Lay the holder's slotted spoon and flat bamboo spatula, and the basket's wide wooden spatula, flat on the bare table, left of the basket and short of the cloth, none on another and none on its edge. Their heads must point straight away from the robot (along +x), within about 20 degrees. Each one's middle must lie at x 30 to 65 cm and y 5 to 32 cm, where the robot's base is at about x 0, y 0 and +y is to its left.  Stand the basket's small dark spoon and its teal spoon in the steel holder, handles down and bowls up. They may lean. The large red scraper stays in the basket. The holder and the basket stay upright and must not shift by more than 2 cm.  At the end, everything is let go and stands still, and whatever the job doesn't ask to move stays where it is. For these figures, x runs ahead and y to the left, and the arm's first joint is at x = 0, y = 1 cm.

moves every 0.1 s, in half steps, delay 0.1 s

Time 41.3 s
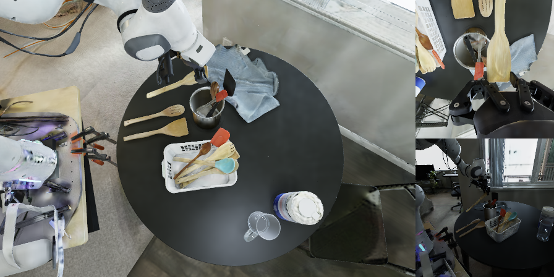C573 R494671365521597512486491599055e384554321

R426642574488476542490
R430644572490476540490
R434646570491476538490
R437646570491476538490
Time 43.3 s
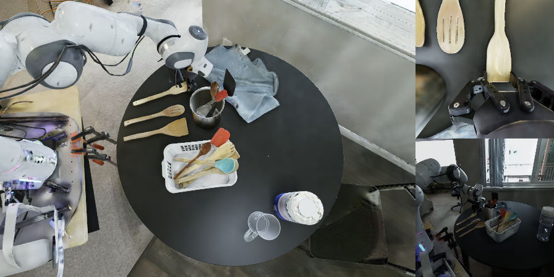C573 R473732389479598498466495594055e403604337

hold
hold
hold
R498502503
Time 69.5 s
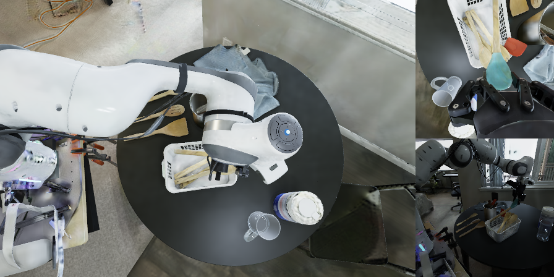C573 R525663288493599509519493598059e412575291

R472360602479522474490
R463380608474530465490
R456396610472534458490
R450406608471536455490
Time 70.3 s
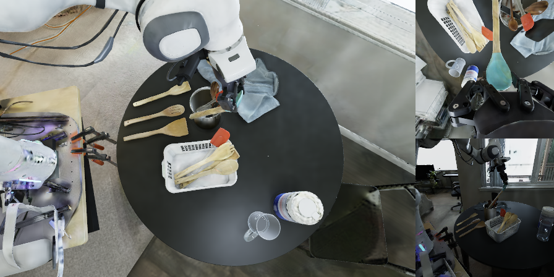C573 R520633322533592477543507590059e387549308

R479428570483530459490
R494448538491520473490
R504462511496514482490
R510472493498510489490
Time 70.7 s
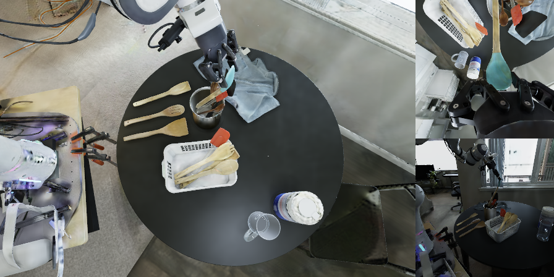C573 R515627332542584467552507585059e379546313

R515474487500508493490
R513474493500506493490
R511474498500506493490
R509476502499504494490
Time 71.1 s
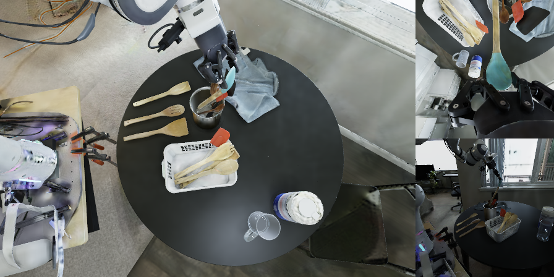C573 R516626330543584466554506584059e379545313

R508482503
R506490505
R506496502
R504500498
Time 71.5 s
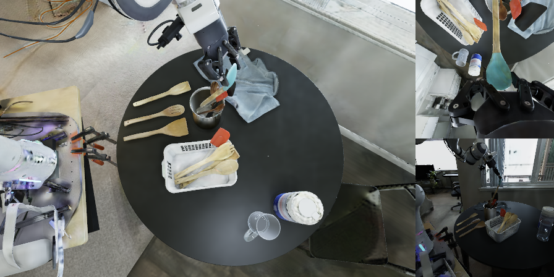C573 R517623331545583467555504584059e378545312

R502502497
R502502497
R503504500
R504504501
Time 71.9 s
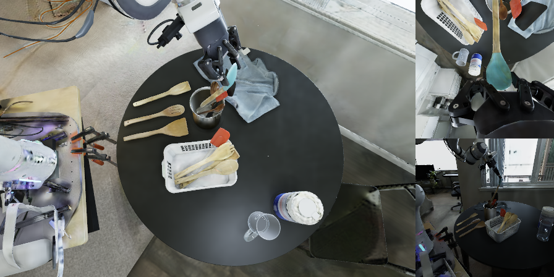C573 R517623331545583466555505583059e378545313

R504504501
R503504502
R502502501
hold
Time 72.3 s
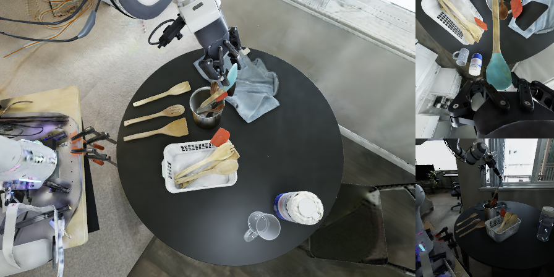C573 R517624331544583465555505583059e379546313

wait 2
R496524499500502500490
R490550500500504500490
R486582502
R482608504500504497490
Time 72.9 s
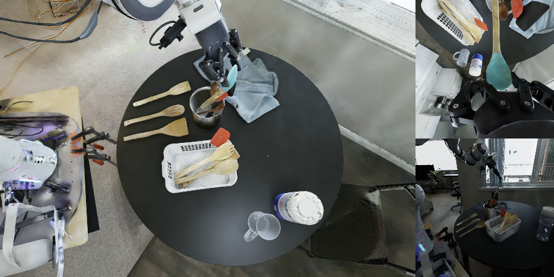C573 R517628331543583464557506582059e380547314

R482620507
R480624507
R478622506
R479618504
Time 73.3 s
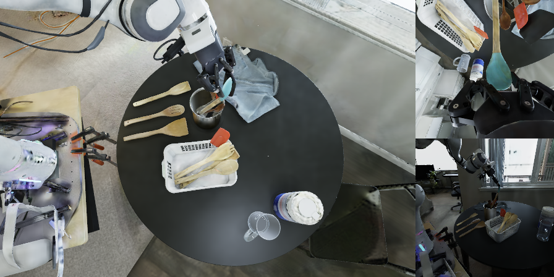C573 R515646332543582462558507581059e383550318

R480606503
R483596502
R486576502503500500490
R489560502
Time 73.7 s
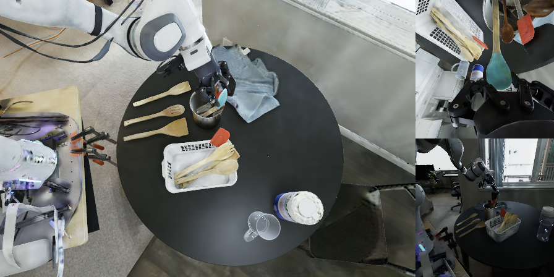C573 R513661332543582462558507581059e386554322

R492548501504500501490
R494542501506502502490
R496530502507500500490
R498520503507500500490
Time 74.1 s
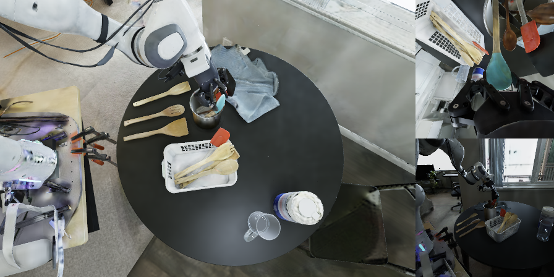C573 R512667332542582461559508580059e387557323

R498514503507500500490
R496510502507500500490
R496510502507500500490
R496510502507500500490
R497510500507500500490
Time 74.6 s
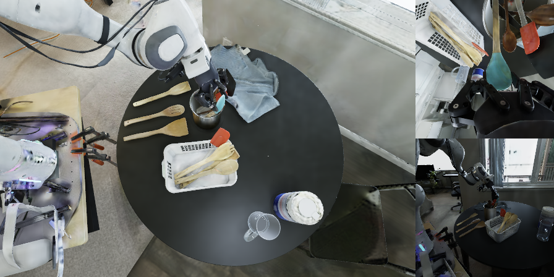C573 R512667332542582462559507580059e388557324

R496508499
R494504501
R493502502
R495500504
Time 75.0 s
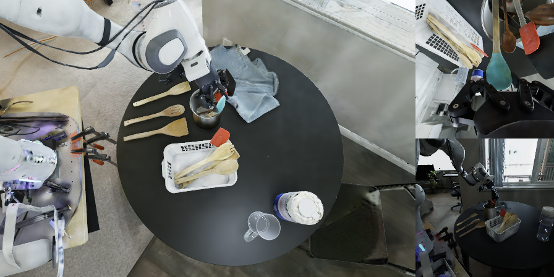C573 R512669331542583463559506580059e388558323

R495498504
R496496502
R497494500
R498494499
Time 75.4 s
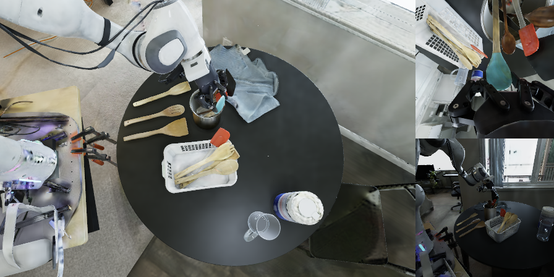C573 R512669332542583464559506581059e388557323

R498494499
R498496499
R496498499
R496500499
hold
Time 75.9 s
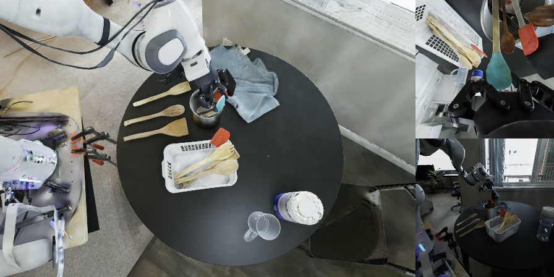C573 R512668332542583464559505581059e388557323

hold
hold
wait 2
R500498500500500500514
R500498500500500500510
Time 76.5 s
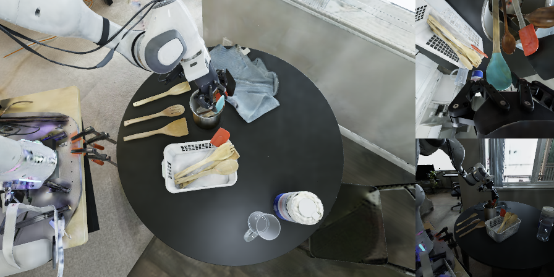C573 R511669332542583464559506581059e388557323

R500498500500500500510
hold
hold
hold
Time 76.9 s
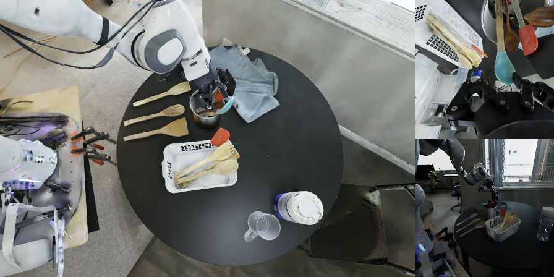C573 R512668332542583464559505581069e388557323

hold
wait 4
R491480508
R481458518
R460432512499494504500
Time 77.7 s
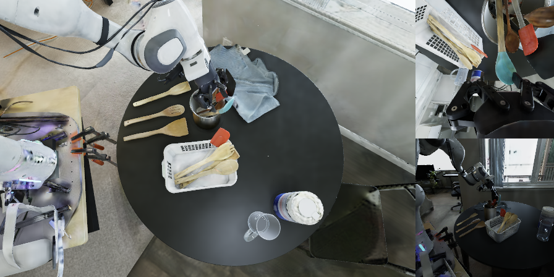C573 R511667332542583464559505581069e386555322

R439414504500488510500
R424422465504472521509
R415436427508462529509
R410452396512454534511
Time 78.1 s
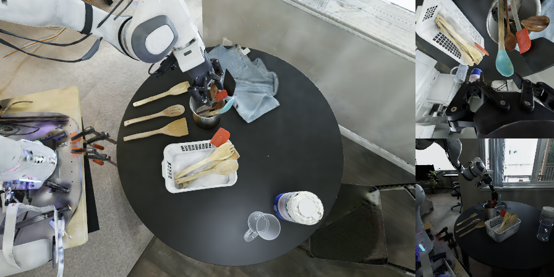C573 R504656331539587469549509587078e380548315

R413462383513450535505
R415464384515448534508
R416466393516446532500
R419468398516446532500
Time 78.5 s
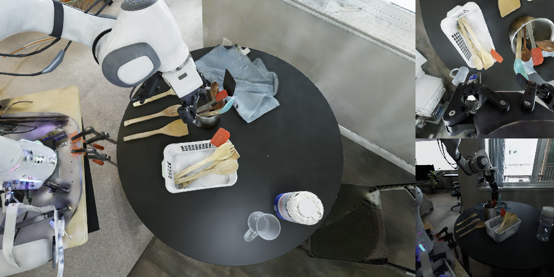C573 R493651312527595483523511597086e373539300

R419468398515446534500
R422468398513446535500
R426468396513448535500
R438472410511456528500
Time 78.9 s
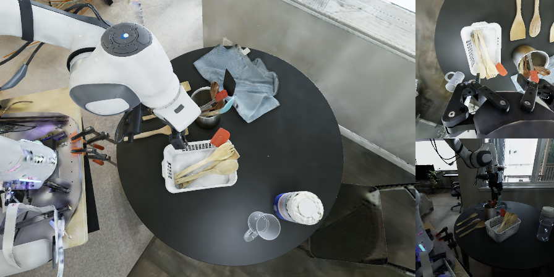C573 R481646296511599496494505600086e365534291

R452476421509464524500
R475484451505478514500
R493490472502488507500
R507494488
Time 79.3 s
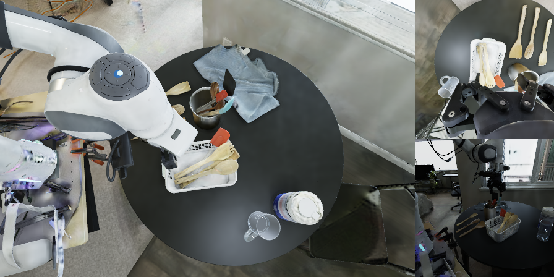C573 R473644287502600501477500597086e362533287

R510496493
R512496491
R513496493
R513496493
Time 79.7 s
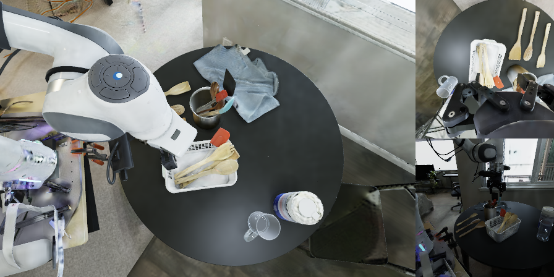C573 R473643287501600501476499597086e362533287

R512498491
R509500494
R507504498
R507506500
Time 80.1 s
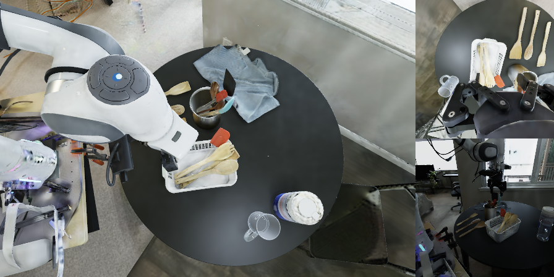C573 R474642285502600501477499597086e362533287

R503506502
R503504502
hold
hold
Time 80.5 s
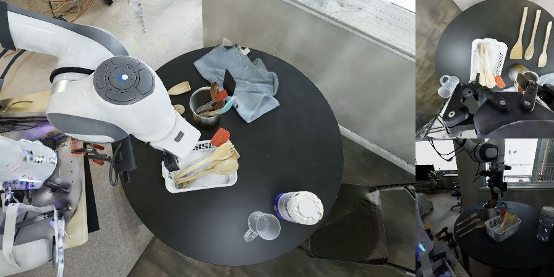C573 R475643286501600500477500597086e363534288

hold
hold
hold
hold
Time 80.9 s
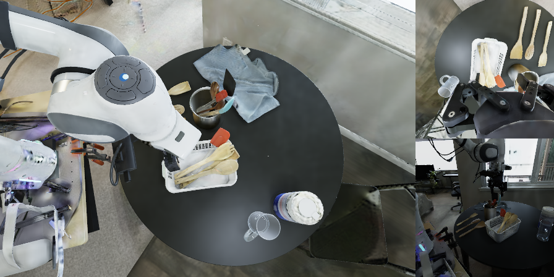C573 R475643286501600500477500597086e364534288

hold
hold
hold
hold
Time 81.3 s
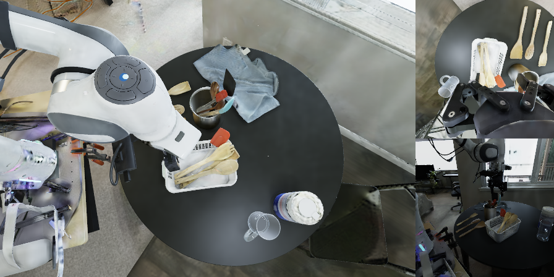C573 R475643286501600500477500597086e364534288

hold
hold
hold
hold
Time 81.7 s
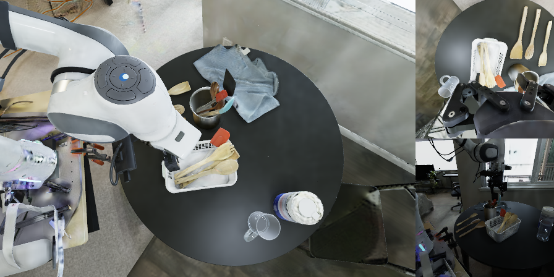C573 R475643286501600500477500597086e364534288

done
